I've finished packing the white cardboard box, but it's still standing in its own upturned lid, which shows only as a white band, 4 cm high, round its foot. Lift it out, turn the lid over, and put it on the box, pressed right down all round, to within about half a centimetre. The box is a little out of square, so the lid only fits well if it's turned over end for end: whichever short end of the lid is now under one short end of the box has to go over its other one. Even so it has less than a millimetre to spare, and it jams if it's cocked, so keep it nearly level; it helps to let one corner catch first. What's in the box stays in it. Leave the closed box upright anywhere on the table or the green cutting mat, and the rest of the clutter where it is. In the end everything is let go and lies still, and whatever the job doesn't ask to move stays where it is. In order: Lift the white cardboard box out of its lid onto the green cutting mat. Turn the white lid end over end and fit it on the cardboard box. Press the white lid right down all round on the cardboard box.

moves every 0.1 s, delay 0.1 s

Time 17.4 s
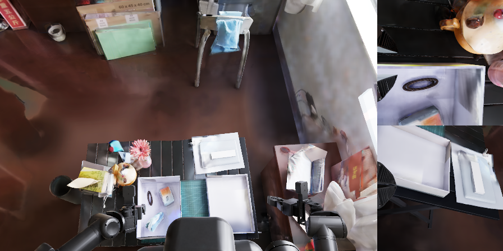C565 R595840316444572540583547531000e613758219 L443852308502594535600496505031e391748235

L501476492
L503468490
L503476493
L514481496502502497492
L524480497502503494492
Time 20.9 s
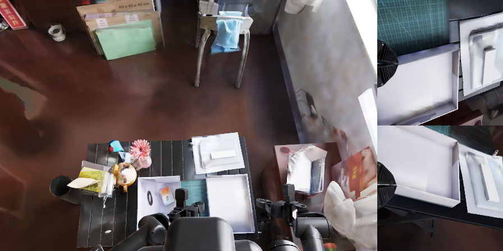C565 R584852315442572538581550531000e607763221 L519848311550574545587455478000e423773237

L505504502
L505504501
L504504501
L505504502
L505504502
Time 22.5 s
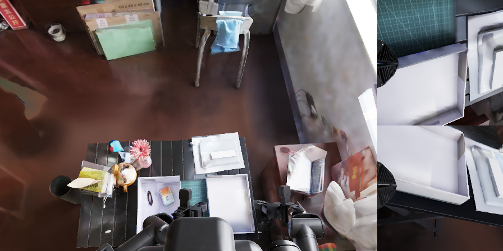C565 R582860315442572538582549530000e604766224 L523858312550574544586455477000e429775240

R496512500 L503512500
R495509499 L504509500
R494506500 L505506501
R495503500 L504504501
R495500500 L505501501
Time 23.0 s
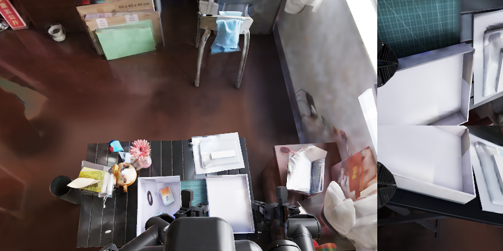C565 R581865315442572538582549530000e602767226 L524863313550575544587455477000e433776241

R493499499 L507499500
R490498499 L509498500
R490498499 L509498499
R488498499500499503500 L511497498
R486498498500499503500 L513496498
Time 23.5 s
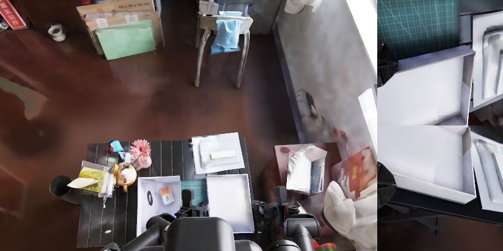C565 R581865315444574538583548529000e602767226 L524863314549575544587457478000e434776241

R486498498500499503500 L513496497
R486497498500499503500 L512495496
R486497498500499504500 L512495496499501497500
R486498498500499504500 L512495496499501497500
R486498498500499504500 L512495496499501497500
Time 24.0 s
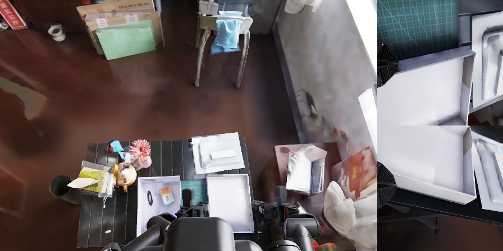C565 R581865315444574538583547529000e602767226 L525864314548576545588457478000e435777241

R486498498500499504500 L512495496
R486498498500499504500 L512495496
R486498498499499503500 L512495496
R486484493502499504500 L512482491502502497500
R485470489505498506500 L513468487504503496500
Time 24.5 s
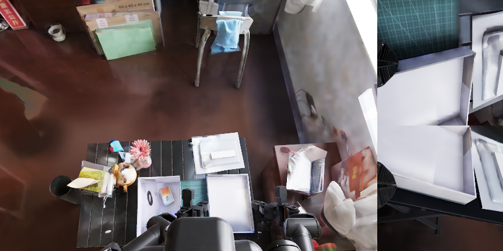C565 R581864315444574538583547530000e602767225 L524863314548575545588457478000e434776241

R485459486508497508500 L514456483507504494500
R484453488510496508500 L514450484510505492500
R478451489511495509500 L509448485512506492500
R472449491512494510500 L504447486512507492500
R464450492513494510500 L496447487513508491500
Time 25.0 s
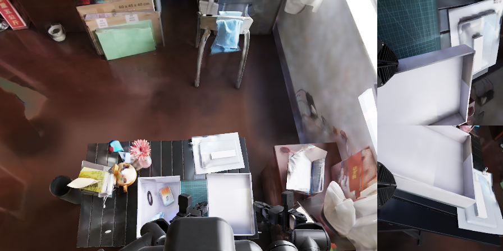C565 R578845311438563547578548541000e604761211 L522844310554564554584458467000e422772234

R458451492514493510500 L491449487514508491500e467481482
R454453491515492511500 L486453487514509492500e467478482
R453455492515491512500 L485454487513510492500
R453458492515489512500 L483458488514511492500
R453461492515488511500 L481462488515511492500
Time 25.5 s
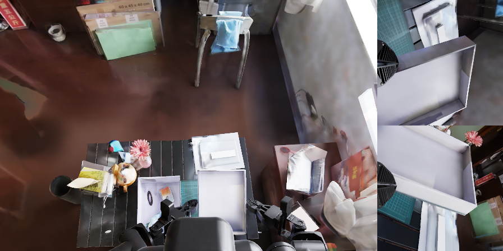C565 R565824309427542554568542560000e601757201 L510822309567543561574462445000e404761228

R455465491515488510500 L481467489514511494500
R458468491516488509500 L482471490514512495500
R464473492516487509500 L486475491515513495500
R468478493515486508500e499510514 L488480491516512496500
R474482494515487507500e501511517 L491485492515512497500
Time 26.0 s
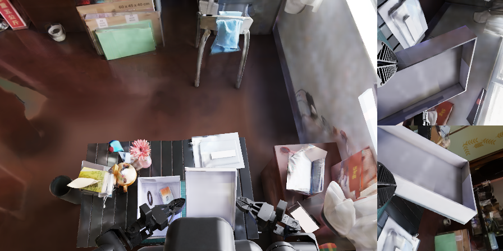C565 R551809309415519549552529580000e598759202 L498807307580520556559474424000e394751227

R477485492515486506500 L493487494515512498500
R479487493515487505500 L494487495515513499500
R480487496516487504500 L495487496515512499500
R481488496516487503500 L495488497516512500500e508510504
R482489496516487502500 L496489497516512500500
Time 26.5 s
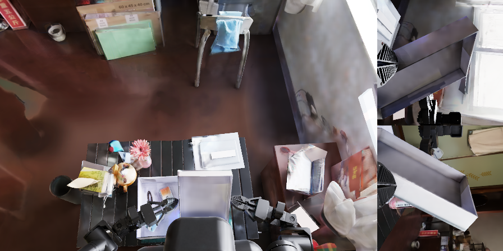C565 R545802308406501534534506594000e597765212 L491801306591505542542496409000e394751230

R483490496516488501500 L496490498516511501500
R483490496516488501500e499509526 L497491499516511502500
R484491496516488500500e501507528 L497491499516512503500
R484492496516487499500 L496492499516512503500
R484493496516488499500 L496493499516511503500
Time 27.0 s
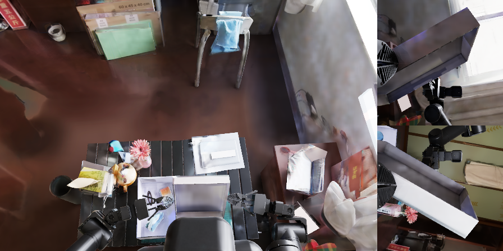C565 R541797308401495515516478596000e596770225 L487796305597498524523523406000e397755234

R485494497516489498500 L496494500516510504500
R484496497516489498500e503502529 L495495500516510505500
R483497498517489497500e505500530 L494496501516509505500
R484499496517490496500 L494498501516508505500
R483500496517490496500 L493498501516508505500
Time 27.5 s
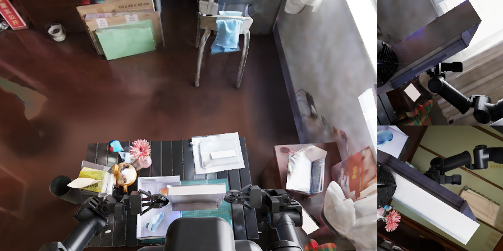C565 R536795308400499497498450587000e597771239 L482794305600502506504551414000e400757242

R483501496517491497500e500499525 L493498502516508505500
R483500498517492496500e503497524 L493498503517507506500
R485503495517492494500 L494499502517507506500
R484501496517492495500 L493497502517506506500
R484500498517493496500 L493498503517505506500
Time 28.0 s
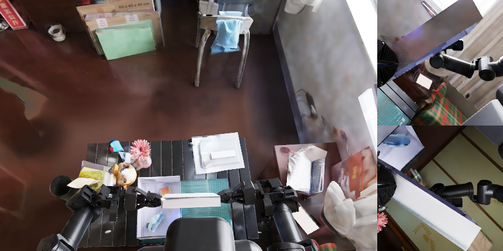C565 R531796307402512485481427566000e596771249 L477795304599515494485573433000e401757248

R485499499517495496500e496500512 L493496504517505506500
R485499499517496496500e497500507 L494496505516504506500
R486499498518495495500 L495495504517504505500
R485498500518496495500 L495496502517503505500
R485497500518497496500 L495496503516502506500
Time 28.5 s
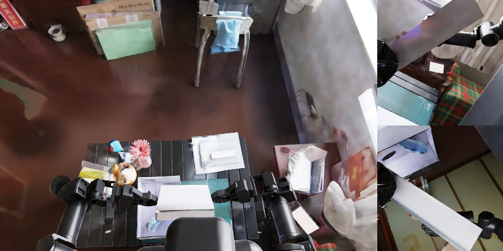C565 R525798307406529483467414539000e593772253 L471797305595531492468585459000e402757250

R484497499518497496500 L495497502517502506500
R483498498518497496500e489505495 L494497501518502506500
R482497499518498496500e488505493 L493495502518502506500
R482497498518499497500 L493494501518502505500
R481499497518499497500 L492497500518501505500
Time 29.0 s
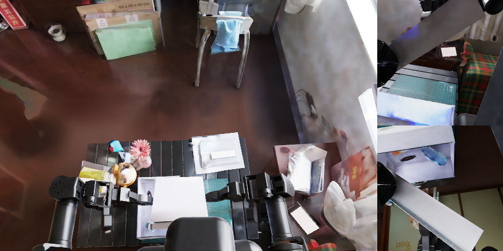C565 R519800308411545491454412509000e588774251 L465799305588547500453587487000e400757244

R482499497518499497500 L493498500518500505500
R481502497519499497500 L493501499518500505500
R479505496519500497500 L492503499518500504500e505505468
R476507496519500498500 L491507498518500503500e501499462
R473509495519500499500e494501465 L490512497518500503500
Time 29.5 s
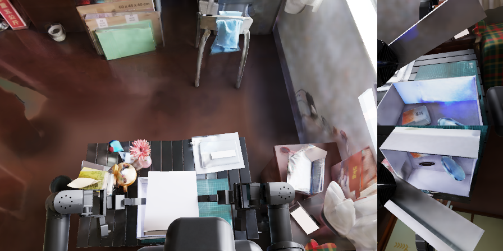C565 R512805308417555508444419481000e586775242 L457803306581556517442580514000e399757230

R470514494518500500500e513495466 L489517495517500503500
R467519489517499500500 L488522492514500502500e491481465
R471513485510497501500 L494517491509501500500e494486478
R472512486505497502500e510496493 L496518491505501500500
R473513491505498502500e509497498 L498516495506501498500
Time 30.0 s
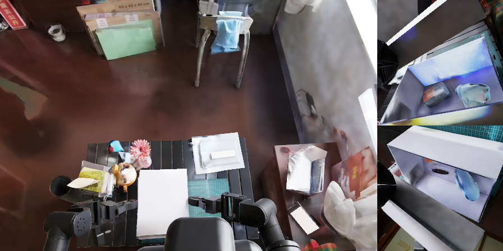C565 R502815310421555526439430463000e589774230 L448814307576556533435569532000e397751215

R474514487504497502500 L499515494505501498500
R478506487502497503500 L504509494503501497500
R480503488501498504500 L506506495502501496500
R481503489501498504500 L507505496502501496500
R481503488500498503500 L507505495501501496500
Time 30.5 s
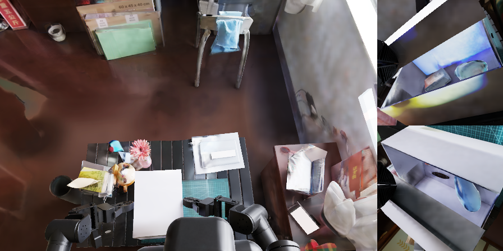C565 R497823310422554530438434457000e591773229 L442821306574556538433565537000e397751212

R482500490500498503500e501500503 L508502496501502496500
R482498490500498504500e502500504 L509500497501502496500
R484498490500497504500 L510499497501502496500
R484498490500497504500 L510499497501502496500
R484497491500498504500 L510499497501502496500
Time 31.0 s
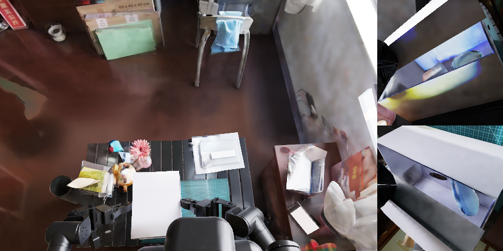C565 R494826309422554531438435456000e591773230 L440825306574556538432564537000e398751211

R484497490499498503500 L510499497502502496500
R485495490499498504500 L511498498501501496500
R486494491499498504500 L512496497500501495500
R487493491499498504500e501500502 L513495497500501495500
R487493491499498503500e501500502 L514494498500502495500
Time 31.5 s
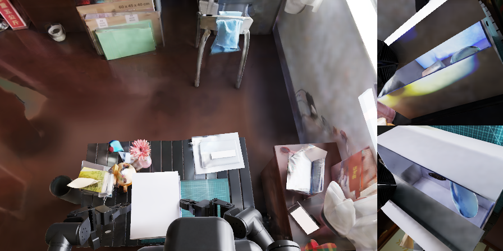C565 R493828309422554532438436455000e591773230 L438826306574555539432563538000e398751211

R488492491499498503500 L514494498501502496500
R488492491499498504500 L514494498501502496500
R488492490499498504500 L514494498500502496500
R488492490498498504500 L514494498500502496500
R488492490498497504500 L514494498501502496500
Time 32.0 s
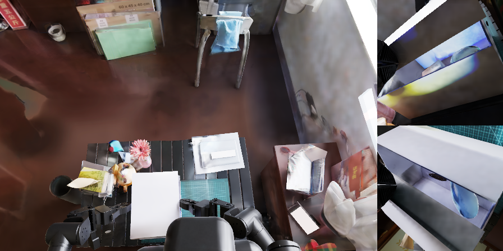C565 R493828309422554532437436455000e592773230 L438827306574555539432563538000e398751211

R488492491499497504500 L514494498501501495500
R488492491499498504500 L514494497500501495500
R488493491499498504500 L514494497500502496500e499498500
R487493491499498504500 L514493498500502496500
R487493491499498503500 L514494498500502496500
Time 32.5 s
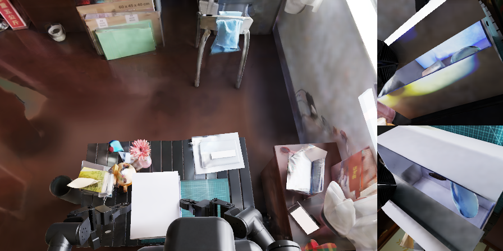C565 R493828309422553532438436455000e592773231 L438827306574555539432563538000e398751211

R488492491498498503500 L514494497501501495500
R487492491499498504500 L513493498501501495500
R487491491499498504500 L513493498500501496500
R487492491499498504500 L513493499500502496500
R487492491498498504500 L513492499501502496500
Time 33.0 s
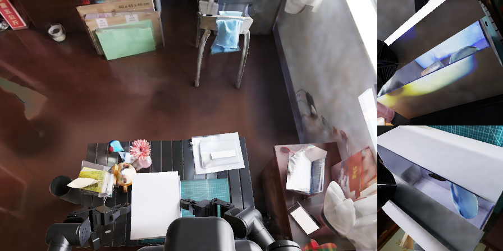C565 R493828309422554532438436455000e592773231 L439827305574556539432563538000e398751211

R487491491499498504500 L513493499501502495500
R487491491499498504500 L513493498501501495500
R487491491499498504500 L513493499501501496500
R487492491499498504500 L513494498500501496500
R487492491499498504500 L513493499500502496500
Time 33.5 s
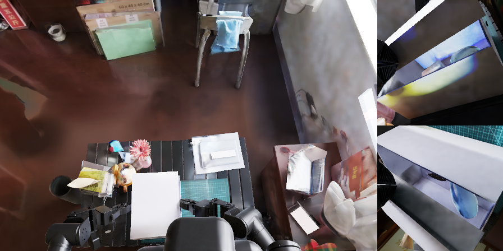C565 R493828309422554532438436455000e592773231 L439827305574555539432563538000e397751211

R487492491499498504500 L513493499501502496500
R487492490498498504500 L514493499501502496500
R488492490498498504500 L514494498501502495500
R488492491499498504500 L514494497500502495500
R487492491499498504500 L514493498500501496500
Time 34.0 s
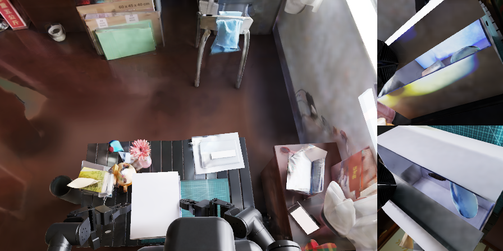C565 R493828309422554532438436455000e592773231 L439827306574555539433563538000e397751212

R487492491499498504500 L514493498500501496500
R487492491499498504500 L514493498501502495500
R487492491498498504500 L514493498501502495500
R487492490498498504500 L513494498500501496500
R487492491499498504500 L513494498500501496500
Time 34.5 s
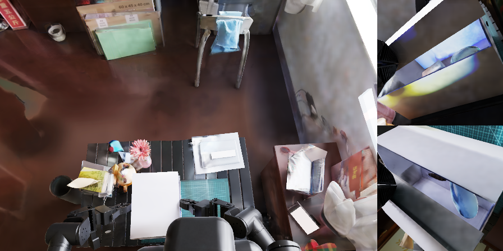C565 R493828309422554532438436455000e592773231 L439827306574555539433563538000e397751212

R487492491499498504500 L514493499501502496500
R487492491499498504500 L514493499501502495500
R488492491499498504500 L514493498501502495500
R488492490499498504500 L514493498500501496500
R487492490498498503500 L514494497500501496500
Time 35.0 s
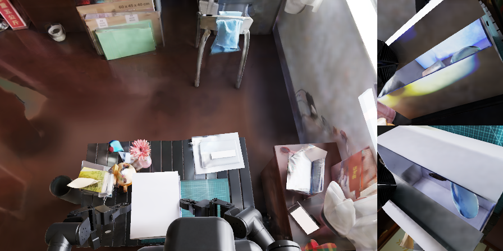C565 R493828309422554532438436455000e592773231 L439827306574555539432563538000e397751212

R487492491498498503500 L514493498501502495500
R487491492499498504500 L513492499501502495500
R487491492499498505500 L513493499501502496500
R487491491499498504500 L513493498501502496500
R488492491499498504500 L514493498501501496500
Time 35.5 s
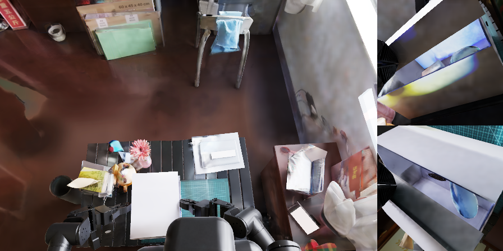C565 R493828309422554532438436455000e592773231 L438827306574555539433563538000e397751212

R488492491499498504500 L514493498500501496500
R488492491499498504500 L514493499500502495500
R488492491499498504500 L514493499501502495500
R488492491499498504500 L514493498501502495500
R488492490498498504500 L514494497500502496500
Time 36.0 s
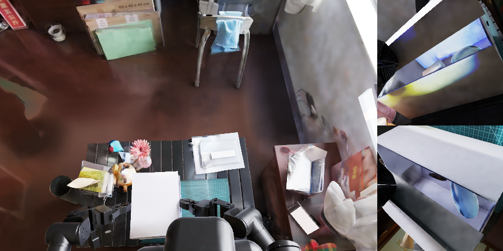C565 R493828310422554532438436455000e592773231 L438826306574555539432563538000e397751212

R488492490498498504500 L514494497500502496500
R488492491499498504500 L514494498500501496500
R488492492499498504500 L514493498501501496500
R488492491499498503500 L514493498501502495500
R488492491499498503500 L514493498501502495500
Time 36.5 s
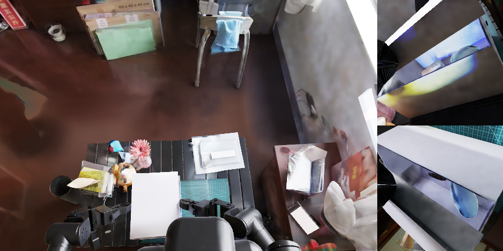C565 R493828309422554532438436455000e592773231 L438827306573556539432563538000e397751211

R488492491499498504500 L514493499500502496500
R487492491499498504500 L514494498500502496500
R488492491499498504500 L514493498501502496500
R488492491499498504500 L514494498501501495500
R488492491498498504500 L514494498500501495500
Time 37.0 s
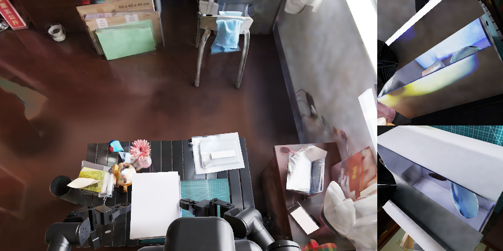C565 R493828309422554532438436455000e592773231 L438827306574555539432563538000e397751212

R488492491498498504500 L514494498500502496500
R488492491499498504500 L514493498501502496500
R488492492499498504500 L514493498501502496500
R487492491499498504500 L514493498501502496500
R487492491499498504500 L514493498500502496500
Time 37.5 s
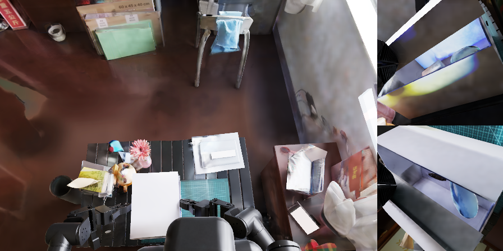C565 R493828309422554532438436455000e592773230 L439827306574555539432563538000e397751211

R487492491499498504500 L514493498500502496500
R487492491499498504500 L513493498501501495500
R487492490499497504500 L513493499501501495500
R487492490498497504500 L514494498500501495500
R488492491498498503500 L514493498500502496500
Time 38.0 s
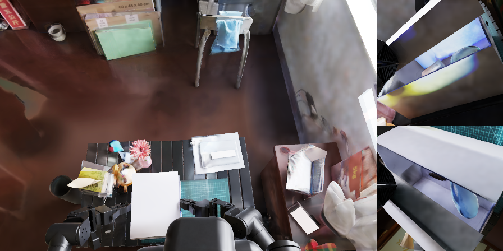C565 R493828309422554532438436455000e592773231 L438827306574555539432563538000e397751211

R488492491499498504500 L514493498501502496500
R487491492499498504500 L514493499501502496500
R487492491499498504500 L514493499501502495500
R487492491499498504500 L514493498500502495500
R487492491499498504500 L513493498500501496500
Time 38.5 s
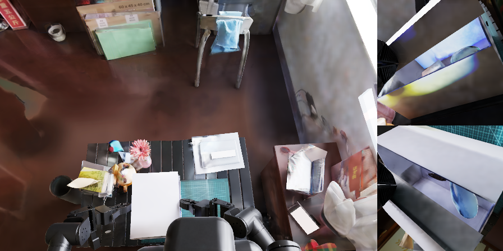C565 R493828310422554532438436455000e592773231 L439827306574555539433563538000e397751212

R487492490498498504500 L514494497500501496500
R487492490498498504500 L514493498501502496500
R487492491499498504500 L514493499501502495500
R488492491499498504500 L514493499501502495500
R488492491499498504500 L514493498501502496500
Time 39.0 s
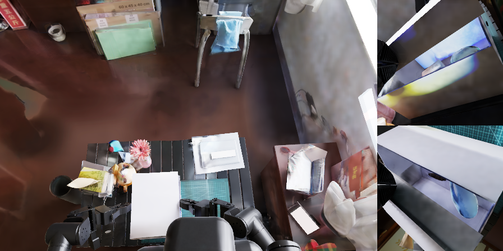C565 R493828310422554532438436455000e592773231 L439827306574555539433563538000e397751212

R487492490498498504500 L514494497500501496500
R487492490498498504500 L514494498500501496500
R487492491499498504500 L514493499501502495500
R488491492499498504500 L514492499501502495500
R488492491499498504500 L514493498501502496500
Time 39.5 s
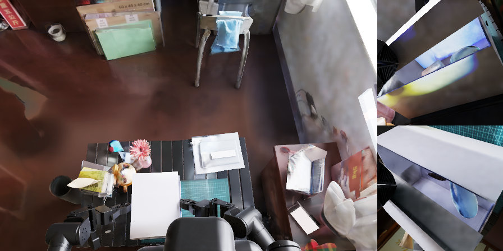C565 R493828309422554532438436455000e592773231 L439827306574555539432563538000e397751211

R487492491499498504500 L514493498500502496500
R487492491499498504500 L514493498500501496500
R487492491499498504500 L513493498501501496500
R487492490498498504500 L513493498501502495500
R487492490498498504500 L514493499501502495500
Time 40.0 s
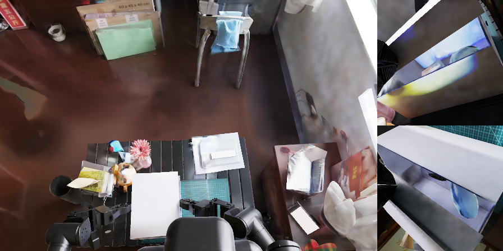C565 R493828309422554532438436455000e592773231 L439827305574555539432563538000e397751211

R487492491499498504500 L514493499500502496500
R488492491499498504500 L514493499500502496500
R488492491499498504500 L514493498501501496500
R488492491498498504500 L514494498501501495500
R488492491498498504500 L514493498501501495500
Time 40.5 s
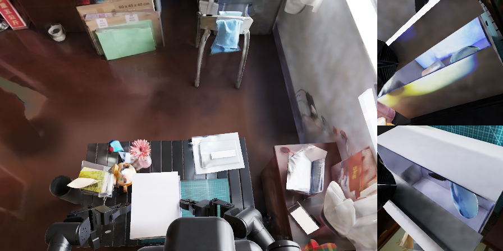C565 R493828309422554532438436455000e592773231 L438827306574556539432563538000e397751212

R488492491499498504500 L514493499501502495500
R488492492499498504500 L514493499501502496500
R488492491499498503500 L514493498500502496500
R488496489501498501500 L514501496502502494500
R489499487503498500500 L515508496505502492500
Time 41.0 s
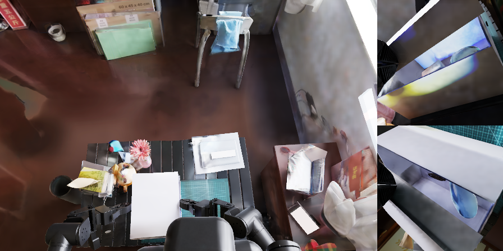C565 R493828310422554532437437455000e592773230 L439827306574555539433563539000e398751211

R489503483505498499500 L516518493506502490500
R490505482506499498500 L516521493507502490500
R488504483503498500500 L514516494505502492500
R487503486 L513510496502501494500
R489500492499498503500 L515502501502501495500
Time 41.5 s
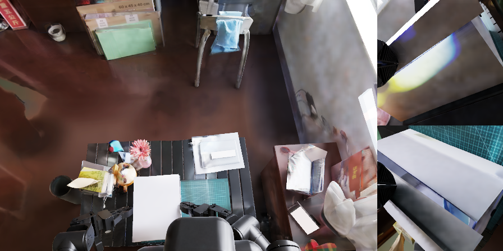C565 R494833307426556538433446450000e593772227 L439837304579545543439565545000e403757212

R491499495499498503500 L517500503501502496500
R493495498499498503500 L519496506501502496500
R495494499499498503500 L521495507501502496500
R495494499499498504500 L521495506501502496500
R494495498498498504500 L520495506500502497500
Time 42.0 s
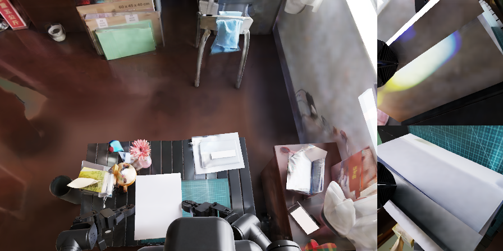C565 R496835309427557538432447449000e593772228 L442839306579544543439565546000e404759214

R493499496497498505500 L519496504499501498500
R492501495497498506500 L518495502499501498500
R491500493497499505500 L517494500500502498500
R490498493497499505500 L516494500500502497500
R489499493497499505500 L515495500500502497500
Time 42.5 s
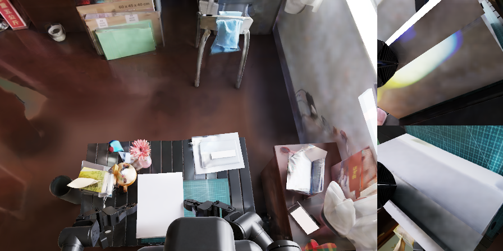C565 R498837311425555536434444450000e593772230 L443840308577548542437564544000e405759215

R488499493498498505500 L514496500500502498500
R488497493498498505500e500501503 L514495500
R488496493498498504500 L514495500501502497500
R488497492499498503500 L514497499501502496500
R487496492499499503500 L514497499500502496500
